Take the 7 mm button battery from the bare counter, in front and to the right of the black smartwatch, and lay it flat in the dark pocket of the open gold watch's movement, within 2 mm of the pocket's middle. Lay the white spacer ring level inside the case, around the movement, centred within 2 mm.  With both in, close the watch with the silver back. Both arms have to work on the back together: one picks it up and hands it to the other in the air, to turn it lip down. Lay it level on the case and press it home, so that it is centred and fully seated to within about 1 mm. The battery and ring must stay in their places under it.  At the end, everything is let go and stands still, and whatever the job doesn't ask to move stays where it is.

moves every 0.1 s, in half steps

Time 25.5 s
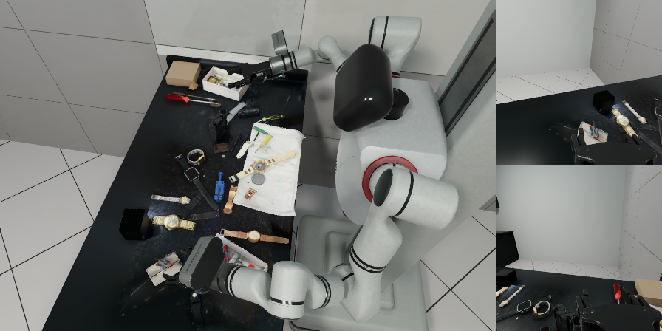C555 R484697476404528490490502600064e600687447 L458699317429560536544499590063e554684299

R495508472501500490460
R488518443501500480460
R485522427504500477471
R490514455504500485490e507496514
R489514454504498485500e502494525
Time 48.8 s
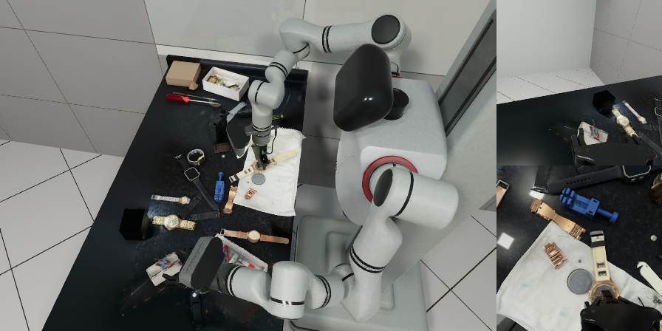C555 R511742417500600501462499592000e535651462 L458699317429560536544499590063e554684299

R501488498
R509484505
R515484510
R517488511
R509494508
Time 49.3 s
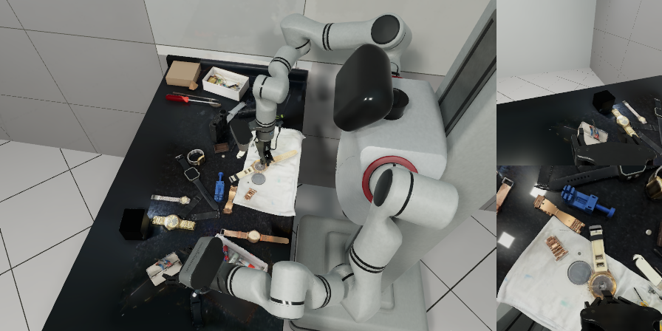C555 R514739418500600500461500592000e536650464 L458699317429560536544499590063e554684299

R508496506
R509494508
R509492508
R510492506
R510492506
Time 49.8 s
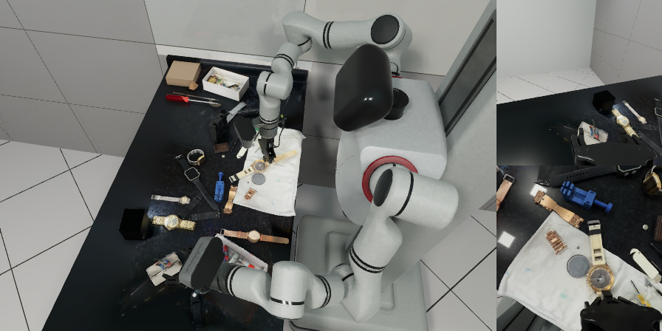C555 R516737420500600500461500592000e537649467 L458699317429560536544499590063e554684299

R506496505
R503498503
hold
hold
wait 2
R499498507502516504540
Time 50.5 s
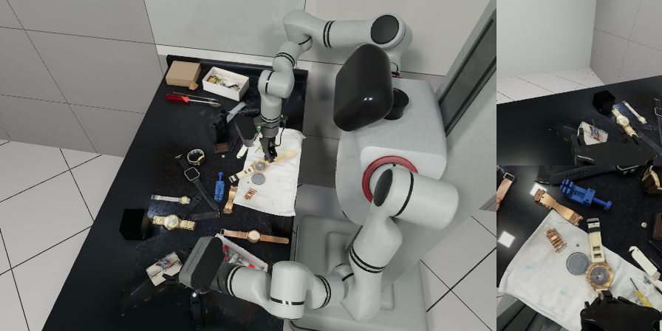C555 R517737420499600501464499593005e538649468 L458699317429560536544499590063e554684299

R500496513502532507540
R499496517504534508540
R499496517504534508523
R499496517504532508510
R499498517504532508500
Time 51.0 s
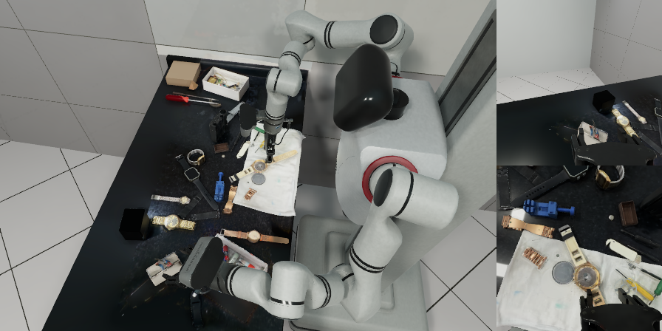C555 R517736425493600505496495600051e540651470 L458699317429560536544499590063e554684299

R499498517502534507500
R501498514502534507500
R501498514502534507500
R503500513502532507500
R501500514504532508500e514526496
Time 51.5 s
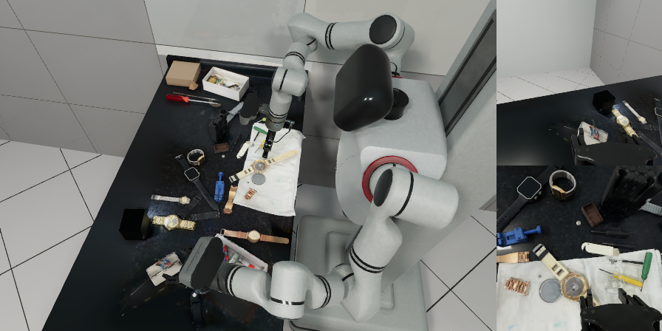C555 R517735429489599510527494596051e542653470 L458699317429560536544499590063e554684299

R503500513504532508500e514528493
R504502511501534508500
R501502511501534508500
R501502511502532507500
R502502510502530507500
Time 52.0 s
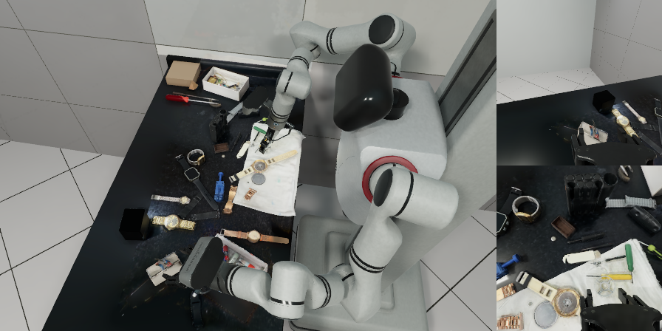C555 R517735434485597517559495580051e545659469 L458699317429560536544499590063e554684299

R502502504502520504500
R502504504500516503500
R499508507500522506500
R500508506502518504500
R503504500
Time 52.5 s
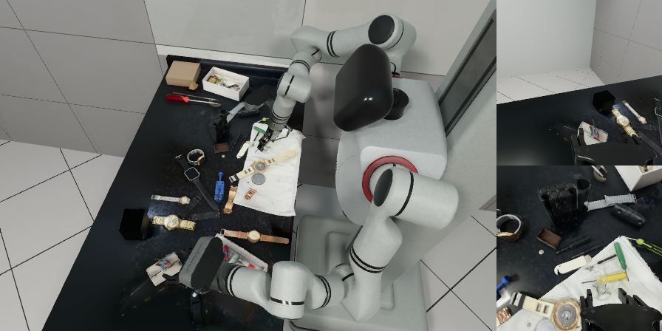C555 R517736436485597520572497569051e546661468 L458699317429560536544499590063e554684299

hold
hold
hold
R500508497
R498514499498498499500
R498512499
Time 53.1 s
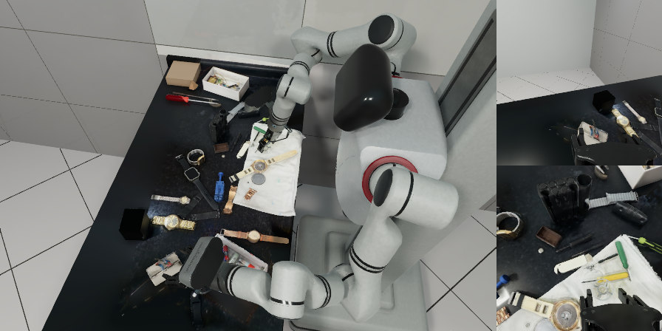C555 R517738435485597520572496570051e547662468 L458699317429560536544499590063e554684299

R499512502
R496514505
R497508503
R499506502
R499510502
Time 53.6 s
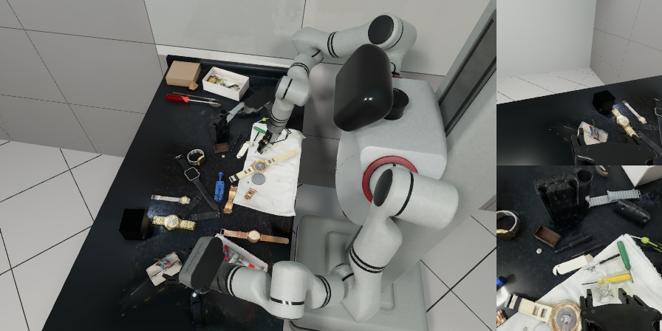C555 R517740436485597520572497570051e547662468 L458699317429560536544499590063e554684299

R499510502
R498508499
R500504497
hold
hold
hold
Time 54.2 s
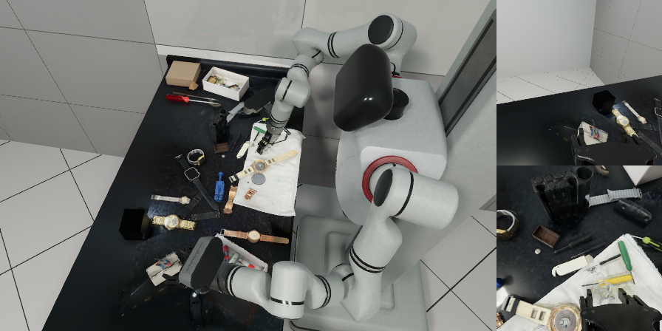C555 R517741436485597520572496570051e548663468 L458699317429560536544499590063e554684299

R498500499500498500487
R500500500500498500487
R500500500499500502491
hold
hold
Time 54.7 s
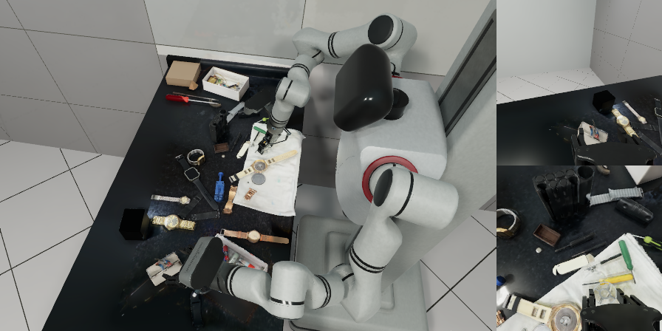C555 R517741436485597519571497570042e548663468 L458699317429560536544499590063e554684299

hold
R499500502500500500506
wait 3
R503484497
R506470492
R500466479497496497500
R496468468494492492500
R489480451488488490500
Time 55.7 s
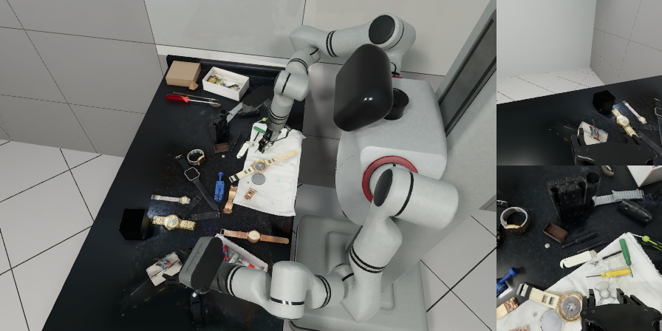C555 R517735431488598516568497573042e545660467 L458699317429560536544499590063e554684299

R488494446486486488500
R488500448486488488500
R493498468492494494500
R495498475494496495500
R495500472492494494500
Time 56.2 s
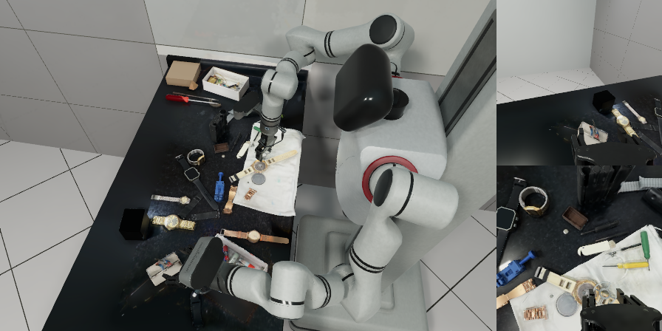C555 R515734423495600507562498578042e541659463 L458699317429560536544499590063e554684299

R493498471492494494500
R496498473494494495500
R495498478494494498500
R497500479494496498500
R497500482495496496500
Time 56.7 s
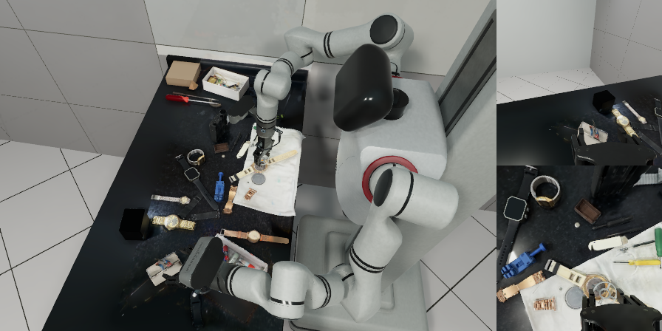C555 R513734418499600502558499581042e539658461 L458699317429560536544499590063e554684299

R498498480495496496500
R496498483
R499498489
R501498493
R500498494
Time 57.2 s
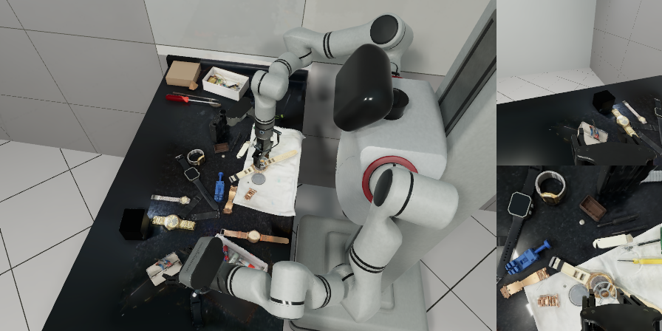C555 R513734416500600501558500582042e539658460 L458699317429560536544499590063e554684299

R501500496
R501500496
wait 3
R497504500498496499500
R496510502498494499500
R495512503
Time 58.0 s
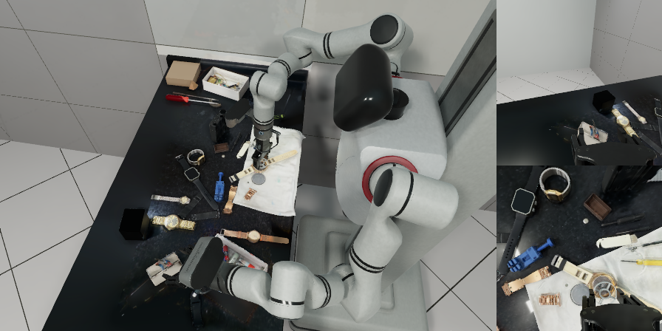C555 R512735415500600499555500583042e539658460 L458699317429560536544499590063e554684299

R496514505501496498500
R496516505
R497510500500496500500
R499510502
R500512503
